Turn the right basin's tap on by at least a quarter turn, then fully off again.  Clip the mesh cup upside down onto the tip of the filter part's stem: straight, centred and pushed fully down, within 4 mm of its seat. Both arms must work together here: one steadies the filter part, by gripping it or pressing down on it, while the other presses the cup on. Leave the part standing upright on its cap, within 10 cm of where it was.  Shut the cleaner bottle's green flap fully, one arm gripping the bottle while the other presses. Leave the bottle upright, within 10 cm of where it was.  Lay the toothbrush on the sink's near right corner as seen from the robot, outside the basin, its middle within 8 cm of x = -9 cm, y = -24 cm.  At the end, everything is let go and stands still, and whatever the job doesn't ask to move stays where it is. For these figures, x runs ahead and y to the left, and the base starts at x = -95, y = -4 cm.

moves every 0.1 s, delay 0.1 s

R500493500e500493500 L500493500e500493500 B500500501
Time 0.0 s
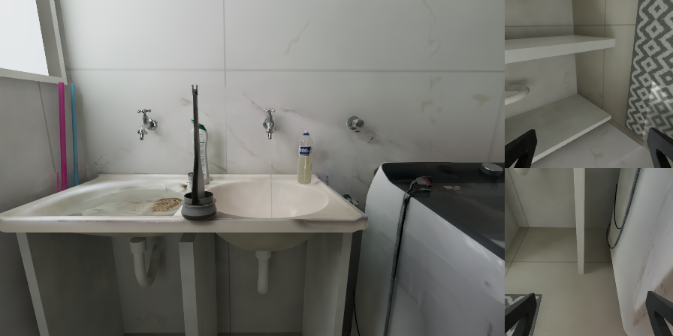C513 R579660329502537593600496499089e571647171 L453660309500562578498578438089e390621177 E500513

R499482501e499486500 L499486501e500486501
R498476500e499481500 L499479501e499480501
R498474500e499479500 L499478501e499479501
R498473501e499478500 L499478501e499478501
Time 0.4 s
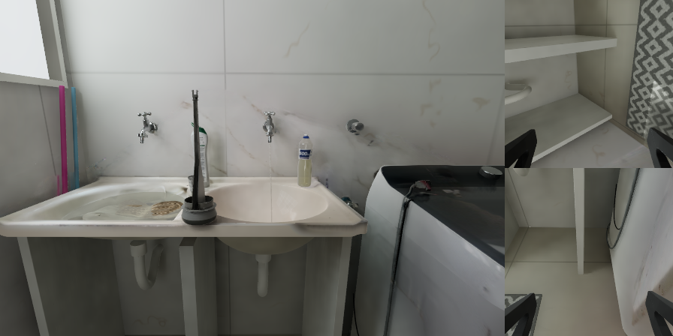C514 R579664330502537593600496500089e572650171 L453663308500562578499578438089e391624176 E500513

R498473501e499477500 L499477501e499477501
R498473501e499477500 L498477502e499477501
R498473501e499477500 L499477502e499477502
R498473501e499478500 L499477501e499477501
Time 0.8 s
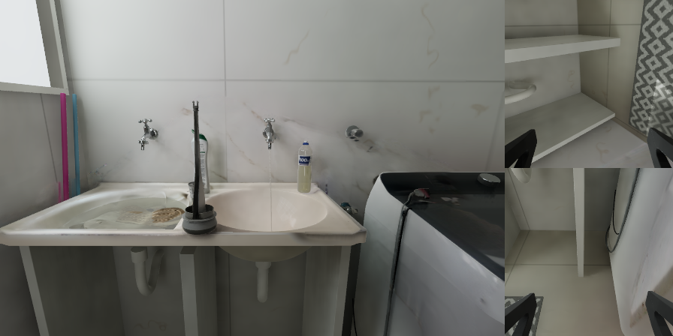C513 R582659330501537593600496500089e575646171 L456658308499562578499578438089e394620176 E500513

R498473501e499478500 L499477501e499477501
R498474501e499478500 L499477501e499477501
R499475500e499477500 L499477501e499477501
R500476500e499477500 L499477501e499477501
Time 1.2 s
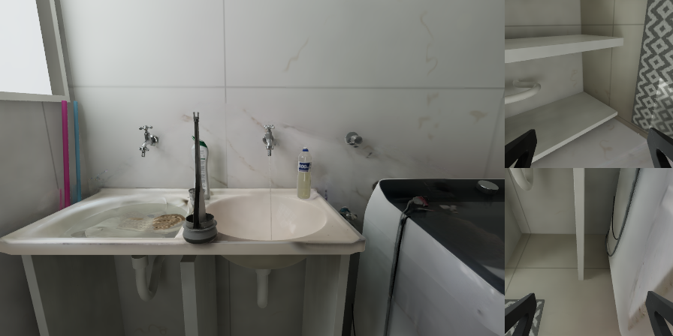C513 R580658329500537593600496501089e575645170 L454658306499562578500578438089e394619173 E500513

R499476500e500477500 L499477501e499477501
R499476500e500477500 L499477501e499477501
R500476500e500477500 L499477501e499477501
R500477500e500477500 L499477501e499477501
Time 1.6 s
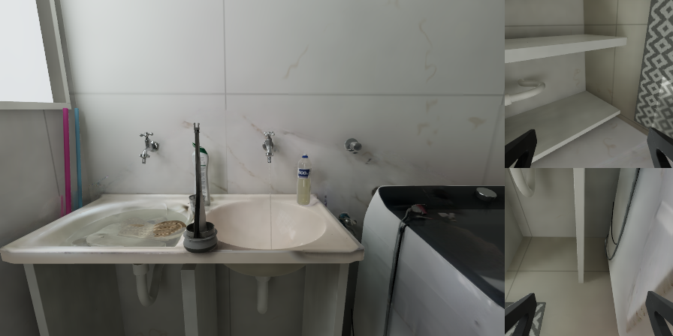C513 R582662329502537593600496500089e575650170 L456662308500562578499578438089e394624176 E500513

R499477500e500477500 L500477500e500477500
R499477500e500477500 L499478500e500477500
R500477500e500477500 L499478500e500477500
R500477500e500477500 L500477501e500477501
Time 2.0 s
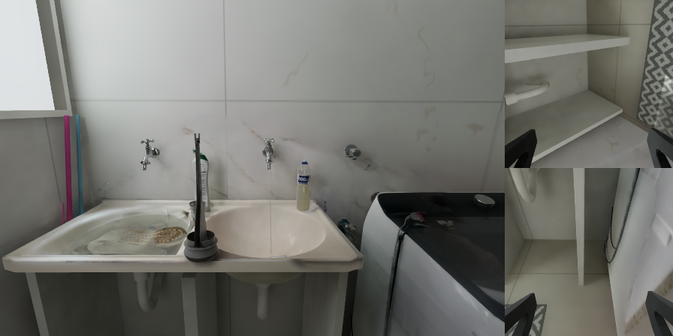C514 R579664330502537593600496499089e571652171 L453665309500562578499578438089e390626177 E500513

R500477500e500477500 L499477501e500477501
R499477500e500477500 L500477501e500477501
R499477500e500478500 L500477500e500477500
R500477500e500478500 L500477500e500477500
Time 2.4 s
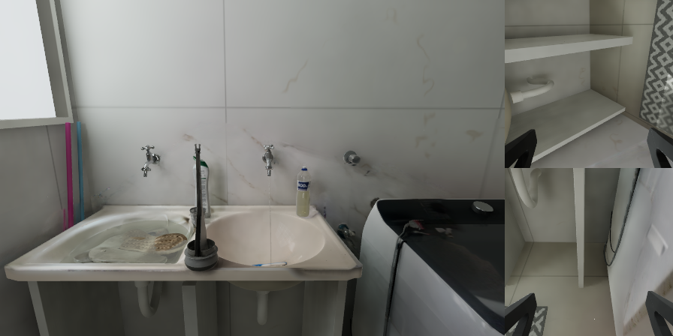C513 R583660326502537593600496499089e575648167 L457660305500562578498578438089e394622174 E500513

R500477500e500478500 L499477500e500477500
R500477500e500477500 L499477500e499477500
R499477500e500477500 L500477501e500477501
R499477500e500477500 L499477501e500477501
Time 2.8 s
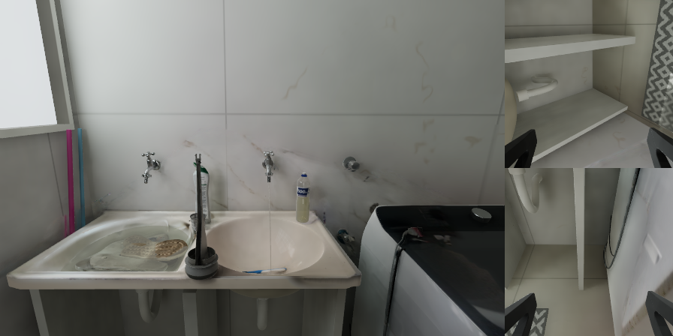C514 R575660329502537593600496499089e567648170 L449660309500562578498578438089e386622177 E500513

R500477500e500477500 L499477501e500477500
R500477500e500477500 L500478500e500477500
R500477500e499477500 L500477500e500477500
R500477500e500478500 L500477500e499477500
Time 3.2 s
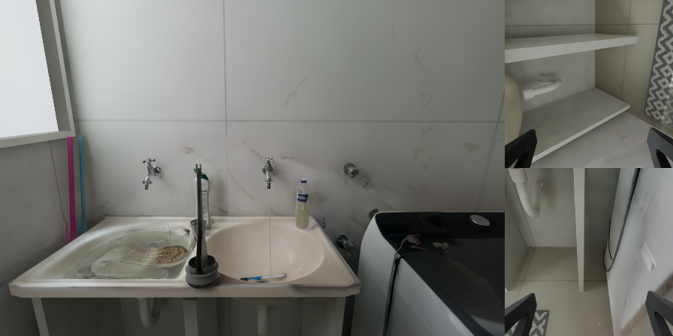C513 R580661330501537593600496500089e573648171 L454661308499562578499578438089e392622176 E500513

R499478500e500478500 L499478500e499477500
R499477500e500477500 L499478500e500477500
R500477500e500477500 L500477500e500477500
R500477500e500477500 L500477500e500477501
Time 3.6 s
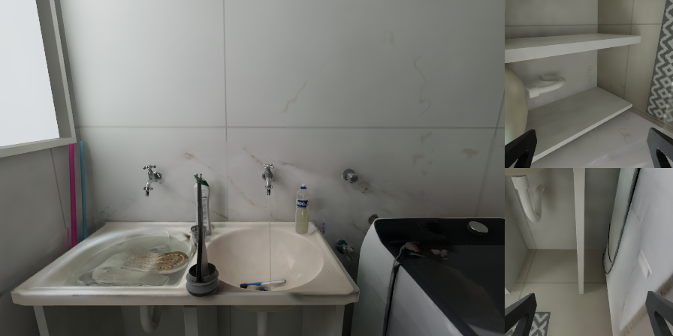C514 R577663329502537593600496499089e570651170 L451664308500562578499578438089e389625176 E500513

R500477500e500477500 L500477501e500477501
R500477500e500477500 L499477501e500477500
R500477500e500477500 L499477501e500477500
R499478500e500478500 L500477500e500477500
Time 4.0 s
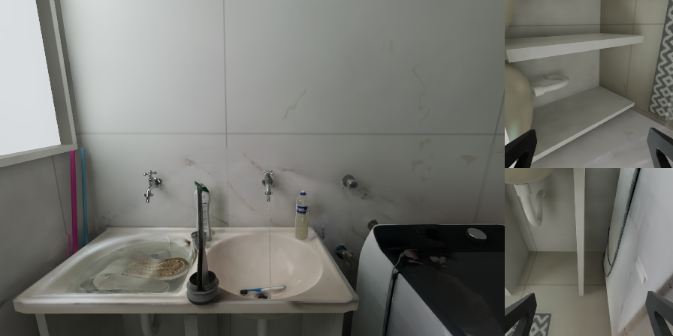C513 R582661326503537593600496499089e573649167 L455661306500562578498578438089e392623175 E500513

R500478500e500478500 L500477500e499477500
R500477500e500477500 L500477500e499477500
R500477500e500477500 L500478500e500477500
R500477500e500477500 L499477500e500477500
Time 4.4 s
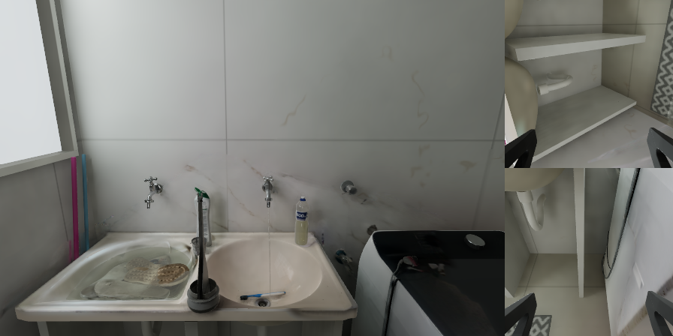C513 R580662328503537593600496498089e571649169 L454662308501562578498578438089e390624178 E500513

R500477500e500477500 L499477500e500477500
R499477500e500477500 L500478500e500477500
R500478500e500477500 L499477501e500477501
R500478500e500477500 L499477501e499477501
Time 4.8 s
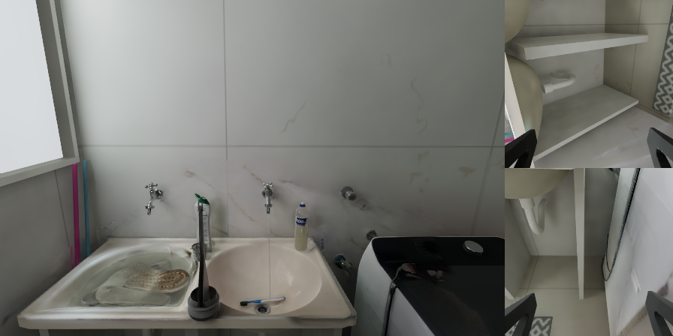C513 R579663330502537593600496499089e571651171 L453664309500562578498578438089e390625178 E500513

R500477500e499477500 L500477500e499477501
R500477500e500477500 L500477500e500477500
R500477500e500477500 L500477500e500477500
R500477500e500477500 L499477501e500477500
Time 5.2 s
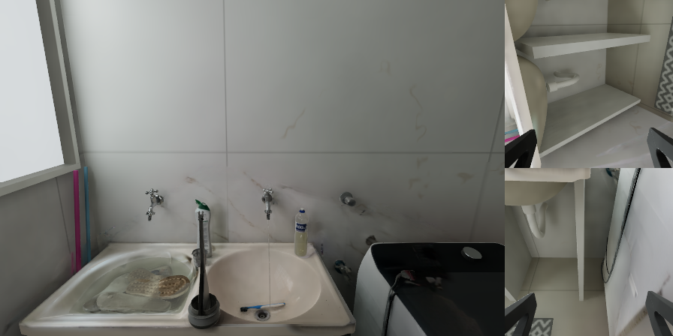C513 R574664329502537593600496499089e567652170 L448665308500562578498578438089e386626176 E500513

R500477500e500478500 L500477501e500477501
R500477500e500478500 L500477500e500477501
R500477500e500478500 L500478500e500477500
R500478500e500477500 L499478500e500477500
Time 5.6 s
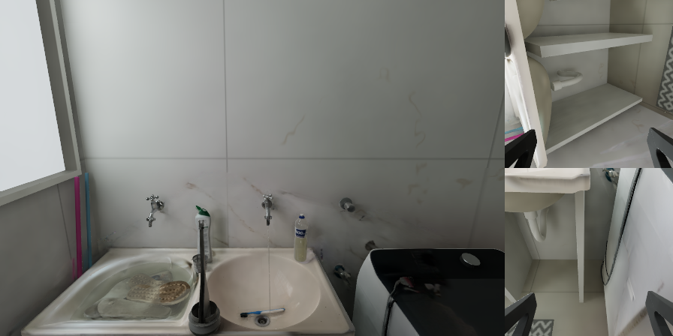C513 R580667326502537593600496499089e572655167 L454667305500562578499578438089e391629173 E500513

R500483500e500483500 L499483501e500483500
R500490500e500490500 L500490500e500490500
R500496500e500496500 L500495501e500495501
Re500497500 Le500497500
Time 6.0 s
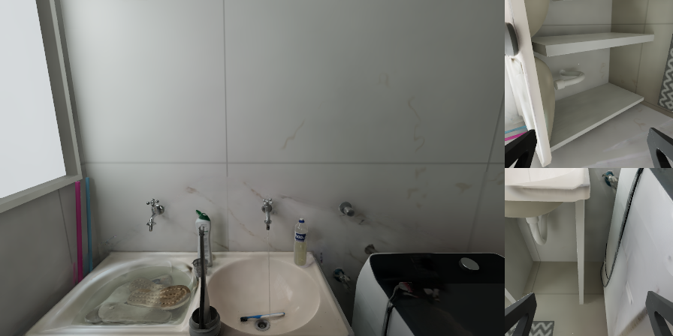C513 R579661327502537593600496499089e571650168 L453662307500562578498578438089e390624175 E500515

Re500498500 Le500497500
Re500498500 Le500497500
hold
hold
hold
L499498500
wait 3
E500634
E500633
E500590
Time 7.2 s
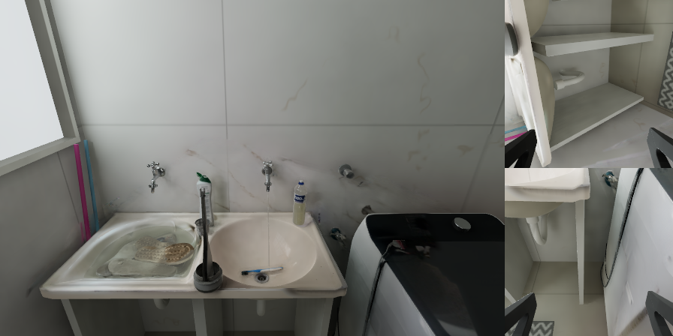C522 R578658329503537593600496498089e569647170 L451659309501562578498578438089e388621178 E500524

E500522
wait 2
B505501501
B509502501
B514503500
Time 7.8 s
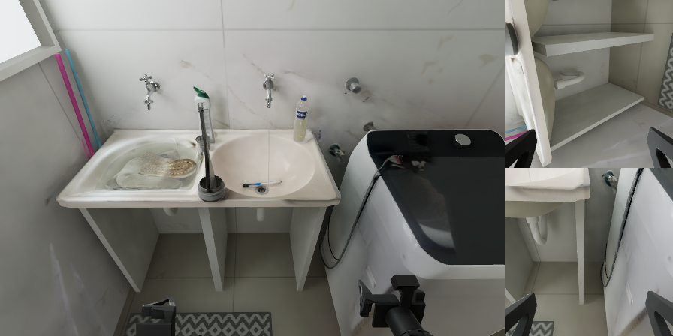C541 R579654323502537593600496500089e572642164 L452655301500562578499578438089e391616170 E500540

B518504500
B519505500
B520505500
B520505500
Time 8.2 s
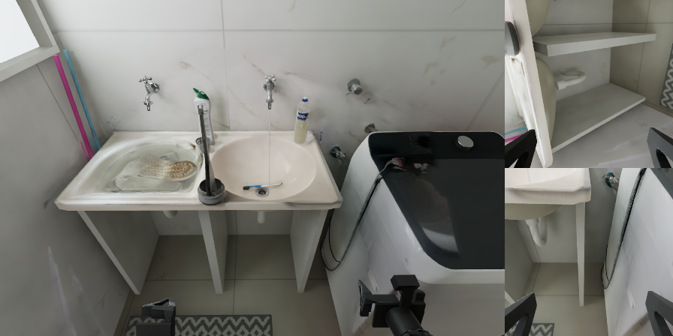C540 R580655327501537593600496500089e574643168 L454656305499562578499578438089e393617173 E500540

B520505501
B520505501
B520505500
B520505500
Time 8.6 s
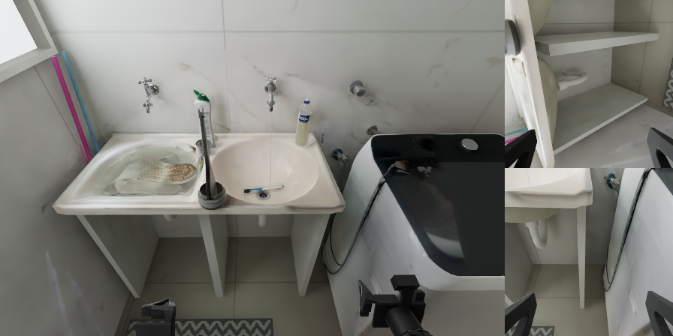C541 R579656324503537593600496498089e570644165 L452657304501562578498578438089e389618173 E500540

B520505501
B520505501
B519505500
B519505500
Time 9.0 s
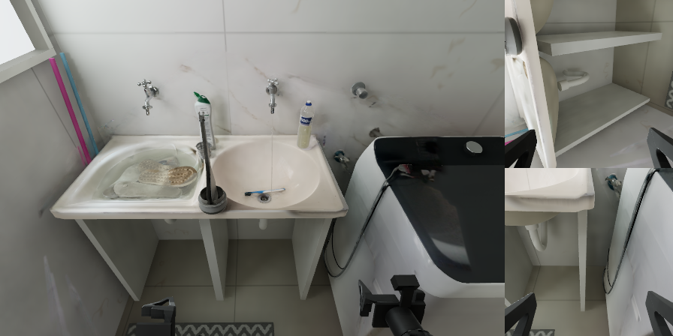C540 R580657325502537593600496499089e573645166 L454658304500562578499578438089e392619172 E500540

B519505500
B520505500
B520505501
B520505501
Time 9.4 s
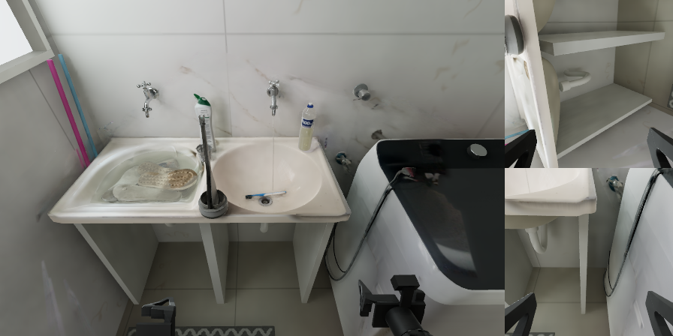C540 R578656323502537593600496500089e571644164 L452656302500562578499578438089e390618170 E500540

R500498501 B520505501
B520505500
B520505500
B520505501
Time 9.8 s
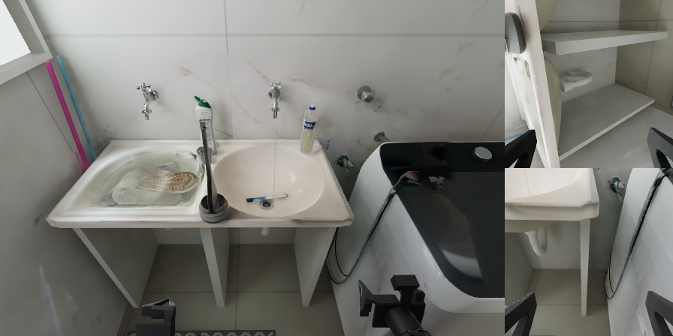C541 R578659324502537593600496499089e570647165 L452660304500562578498578438089e389621172 E500540

B520505500
B519504500
B519504501
B519505501
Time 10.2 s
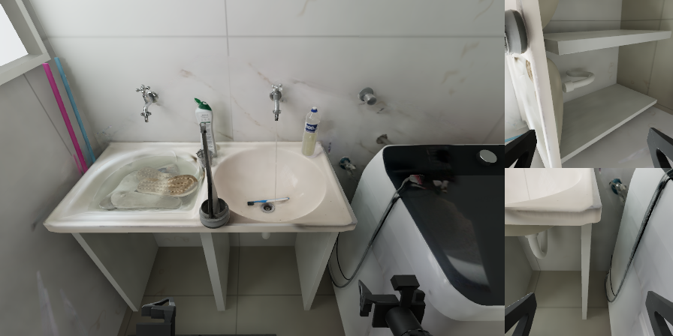C541 R581658323503537593600496499089e573646164 L455659303500562578498578438089e392620171 E500540

B520505500
B520505500
B520505500
B520505501
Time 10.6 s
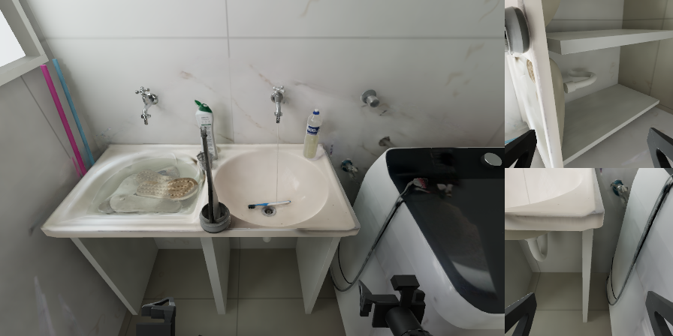C541 R579658323503537593600496498089e569647164 L452659303501562578497578438089e388621173 E500540

B520505501
B520505500
B520505500
B520505501
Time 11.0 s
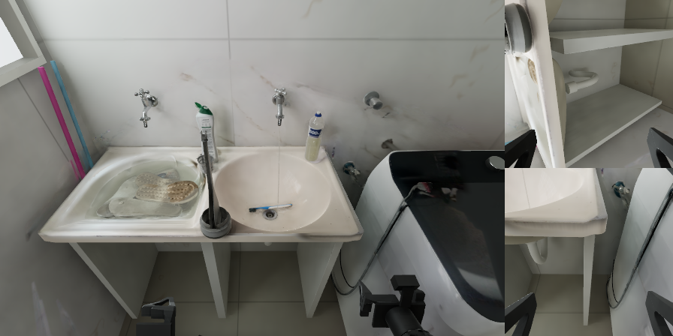C541 R579659322502537593600496499089e571647163 L453660302500562578498578438089e390621171 E500540

B520505501
B519505500
B519505500
B519505501
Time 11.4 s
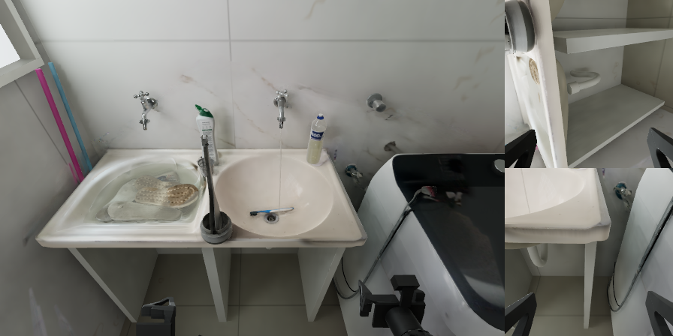C541 R579658325501537593600496500089e573646166 L453659303499562578499578438089e392620171 E500540

B520505501
B520505500
B520505500
B520505500
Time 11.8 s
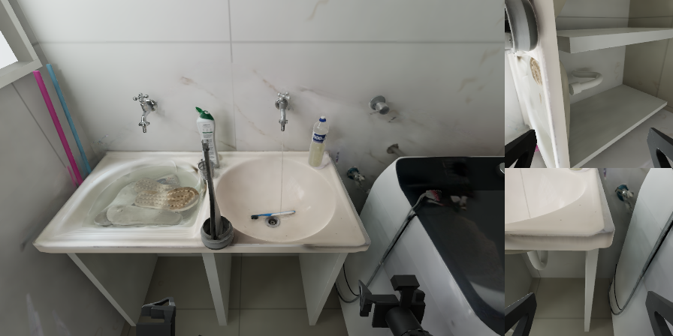C540 R580659323503537593600497498089e572647164 L454660303500562578498578438089e391621172 E500540

B520504500
B520504501
B520505501
B520505500
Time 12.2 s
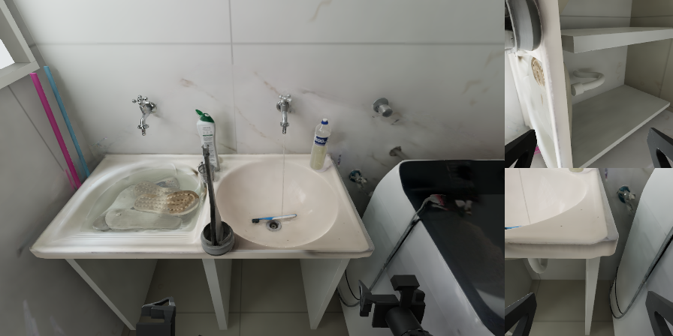C540 R582656325502537593600497500089e575644166 L455657303500562578499578438089e394618171 E500540

B520505500
B519505501
B519505500
B519505500
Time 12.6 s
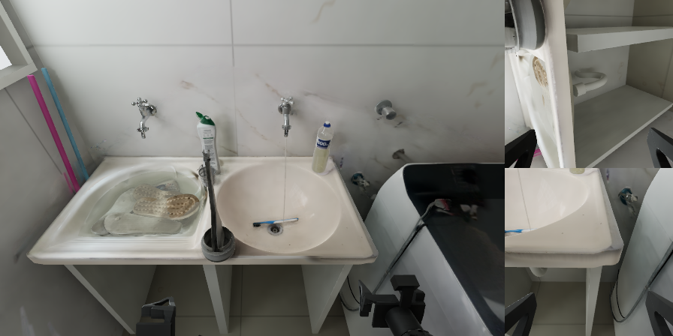C541 R580656326501537593600497500089e575644167 L454657303499562578499578438089e394618171 E500540

B520505501
B520505501
B520505500
B520505500
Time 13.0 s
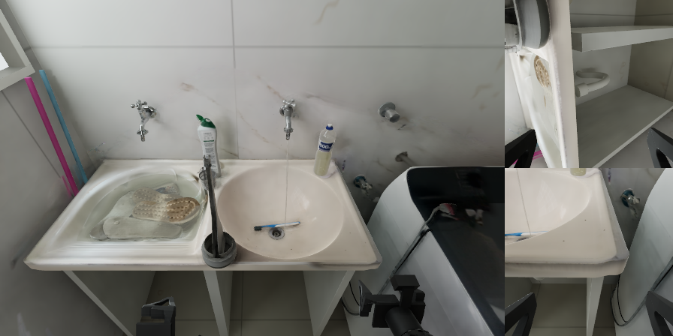C541 R581660325502537593600497499089e572648166 L454660305500562578498578438089e391622173 E500540

B520505501
B520505501
B520505500
B520505500
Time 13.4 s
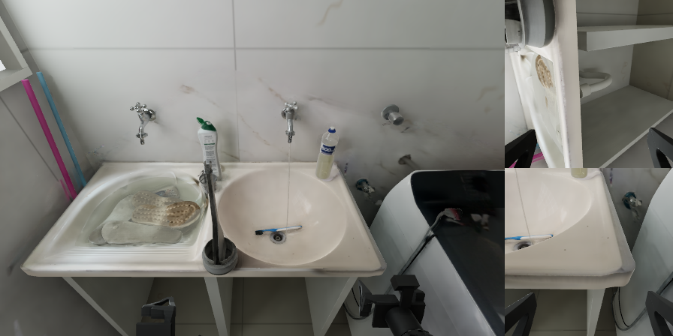C541 R579658323502537593600497499089e571646164 L453659302500562578498578438089e390620171 E500540

B519505501
B519505500
B519504500
B520504501
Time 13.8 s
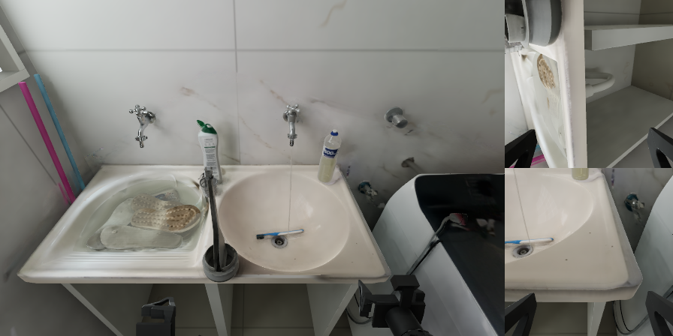C541 R579657323502537593600497499089e571645164 L453658302500562578498578438089e390619171 E500540

B520505501
B520505500
B520505500
B520505500
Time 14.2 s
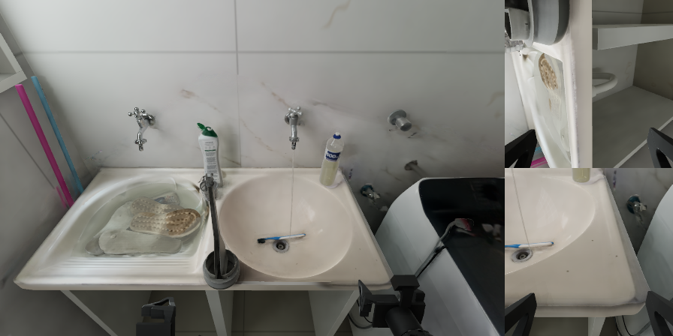C541 R578658319502537593600497499089e571646160 L452659298500562578498578438089e390620167 E500540

B520505501
B520505501
B520505500
B520505500
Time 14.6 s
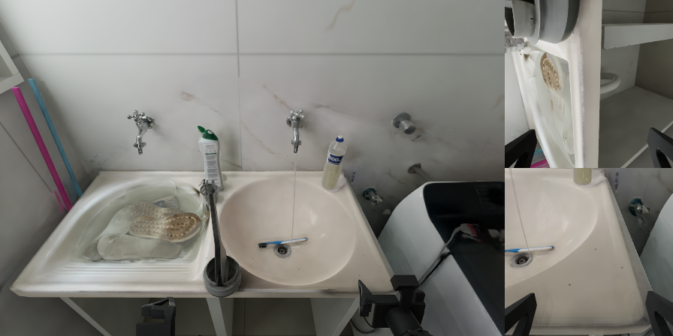C540 R581658326501537593600497500089e574646167 L455659304499562578499578438089e393620172 E500540

B519505500
B519505501
B515504501
B510503500
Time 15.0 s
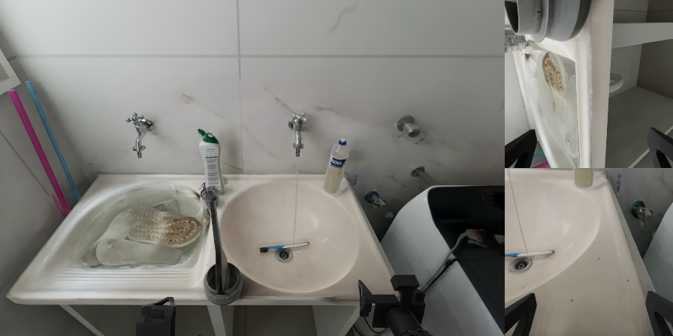C541 R579655322502537593600497499089e572643163 L453656301500562578498578438089e391618169 E500540

B506502500
hold
hold
hold
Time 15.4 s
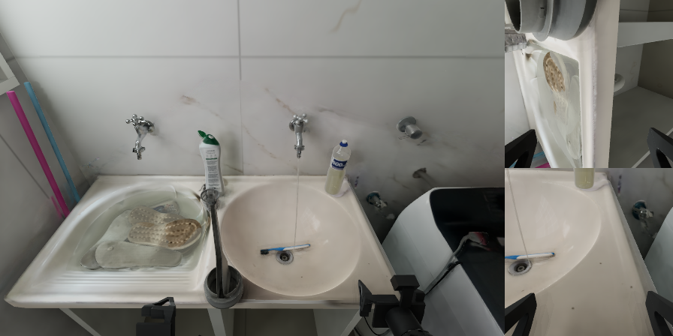C540 R577656324503537593600497499089e568644166 L450657304500562578498578438089e387618173 E500540

hold
R498494503500500500491 L500497504500499497500
R496491506501501500491 L499496507501498495500
R490479517502502500500 L497492515502496489500
R487469525503503500500 L497490521501495483500e530521493
R481455534505504501500 L494486531502493477500e539529497
